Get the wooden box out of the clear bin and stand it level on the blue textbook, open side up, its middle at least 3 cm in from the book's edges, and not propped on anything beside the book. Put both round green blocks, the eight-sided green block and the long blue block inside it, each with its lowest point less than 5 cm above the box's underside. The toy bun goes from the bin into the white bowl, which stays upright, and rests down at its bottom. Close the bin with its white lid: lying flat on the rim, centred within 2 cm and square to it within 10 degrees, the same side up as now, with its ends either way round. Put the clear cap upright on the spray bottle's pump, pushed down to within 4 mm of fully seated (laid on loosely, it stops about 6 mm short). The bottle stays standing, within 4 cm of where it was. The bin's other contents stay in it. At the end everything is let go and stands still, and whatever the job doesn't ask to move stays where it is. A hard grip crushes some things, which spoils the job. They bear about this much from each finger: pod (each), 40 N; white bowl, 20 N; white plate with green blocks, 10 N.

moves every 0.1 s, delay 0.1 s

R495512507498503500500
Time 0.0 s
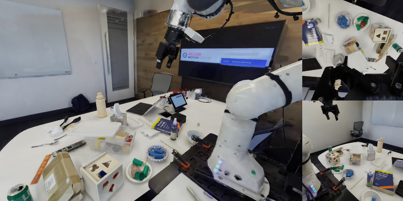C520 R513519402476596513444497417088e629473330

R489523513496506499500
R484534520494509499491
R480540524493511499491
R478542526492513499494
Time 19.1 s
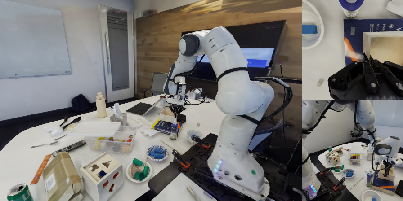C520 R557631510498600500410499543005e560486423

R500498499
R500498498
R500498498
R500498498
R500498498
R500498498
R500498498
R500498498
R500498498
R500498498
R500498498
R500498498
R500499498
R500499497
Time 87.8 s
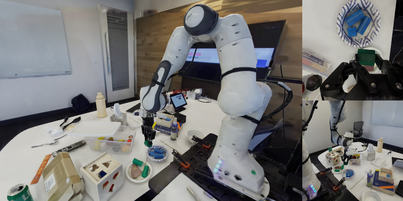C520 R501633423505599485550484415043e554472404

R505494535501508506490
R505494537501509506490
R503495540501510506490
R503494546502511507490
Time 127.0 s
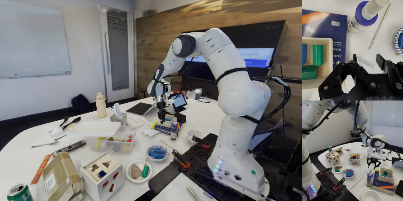C520 R528633483516596476465483408050e550488419

R486497465504497501500
R486496464504497502500
R485497461504497502500
R487496468504498502500
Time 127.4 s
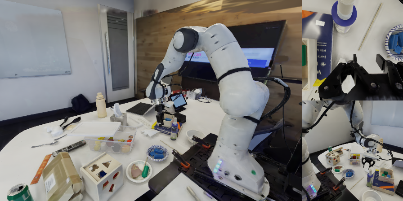C520 R524634471516596478467485407050e549483413

R486496467504498502507
R485496466504498502507
R483496462504497502505
R485496469504497501500
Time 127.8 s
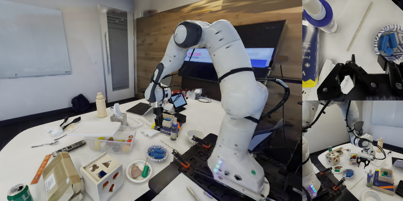C520 R521635459515597481469486406057e548479408

R484496468504497501500
R483496467504497502500
R481496463505497502500
R484496471504498502500
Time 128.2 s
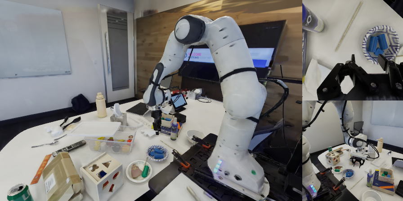C520 R517635447516597483471488405058e547476403

R484496469504498502507
R483496468504498502507
R481496464504497502505
R482496471504497502500
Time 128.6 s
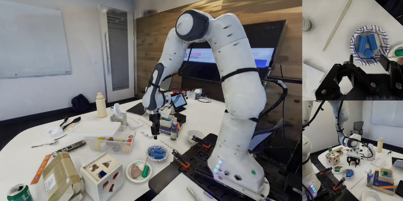C520 R514635436516598486473490404065e546474398

R481496469504497502500
R481496468504498502500
R479497464504498502500
R481497472504498502500
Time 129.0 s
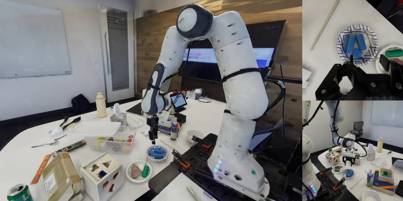C520 R510636424516598488475493404065e544472393

R480497470504498503507
R480497468504497503507
R478497464504497503500
R480496470503498502500
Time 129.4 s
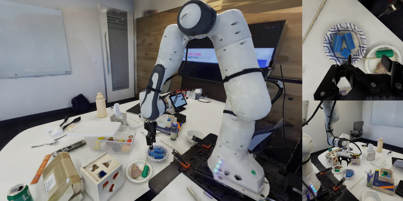C520 R507636413516598491477495403072e542471388

R479496470503498503500
R480496473503498503500
R481497475503498503500
R482497477502498502500
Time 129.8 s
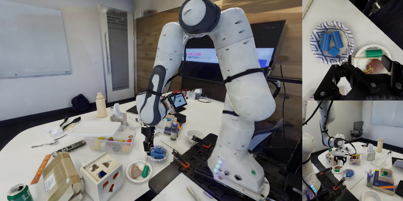C520 R504637403516599493479497402072e540471383

R482497481502498502500
R484496489502499502500
R485496492502499503505
R486496494502499503505
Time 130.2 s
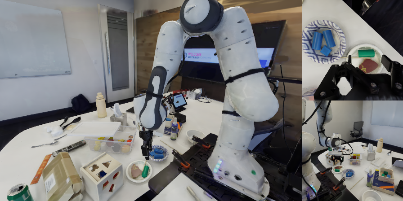C520 R502637397516599495480498402073e539471380

R487497494501499503500
R487497494
R486497494
R485497493
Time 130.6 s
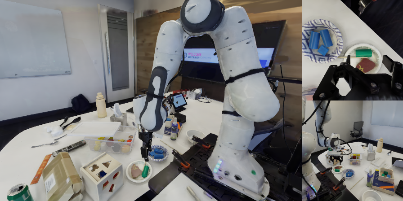C520 R502637395516599495481498402077e539471378

R485497493502499502500
R486497496
R487497498
R489497503
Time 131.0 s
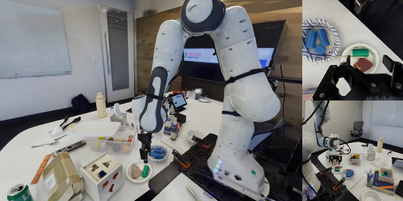C520 R500637392516599496481499402077e538471377

R490497505
R490497506
R490497506
R491497505
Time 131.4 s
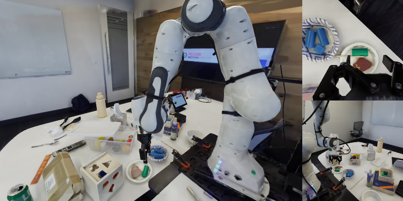C520 R500637392515599496481499402077e539471377

R492497504
R494498502
R496500502
R498501501
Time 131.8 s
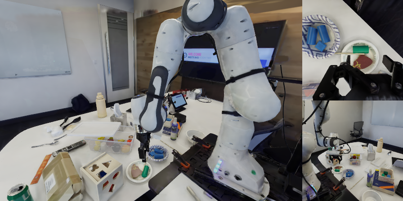C520 R498636393513599497482500402077e539470377

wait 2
R501502500
R501502500
R501502500
R501502500
R501502500
hold
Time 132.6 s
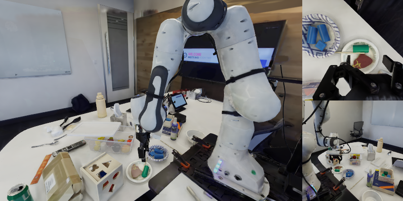C520 R498636393513599497482500402077e539470377

hold
hold
hold
hold
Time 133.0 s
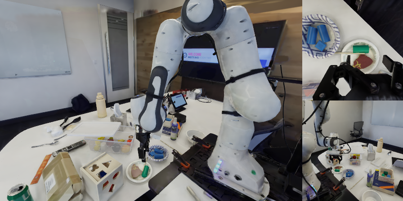C520 R498636393514599497481500402077e539471377

hold
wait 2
R500510499499500497500
R500521499498500494500
R500534500497499491500
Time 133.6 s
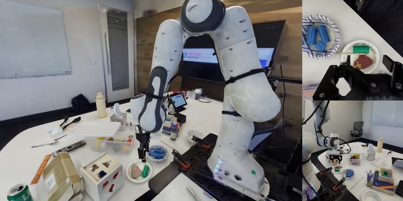C520 R498637393516599496481499402077e536472378

R499544500497499490500
R497537500497499493500
R497537499498500496500
R498533498
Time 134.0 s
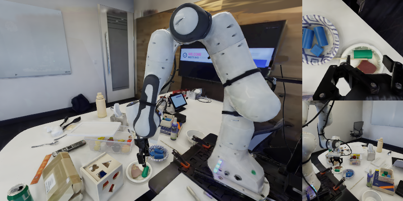C520 R499647393524597494482499402077e529479380

R499527498499500499500
R498524498
R497521498
R496518497
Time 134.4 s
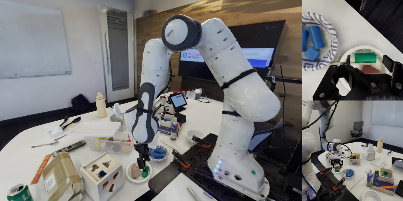C520 R500654393527596494482499402077e525485381

R497516497
R496512497
R497511497
R497510497
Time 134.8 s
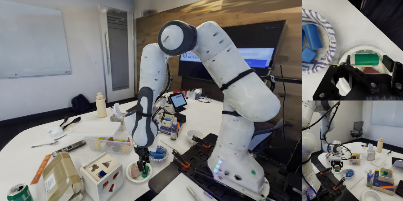C520 R500658393527596494482499402077e522489382

R497511497
R497510497
R497508498
R497506498
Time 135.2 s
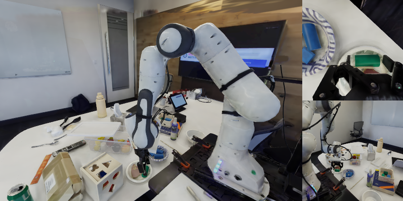C520 R501660393527596494482499402077e521490382

R496504498
R496502498
R496502497
R497502497
